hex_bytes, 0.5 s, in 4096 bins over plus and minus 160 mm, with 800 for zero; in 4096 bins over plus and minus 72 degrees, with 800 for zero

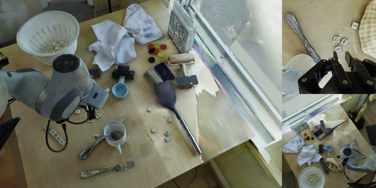R -185 814 338, 1 100 3, -33 -2 94, 27. Camera 897, 1 89 45, 100 -1 0

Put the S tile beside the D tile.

7E180A8AC8018047AFB18
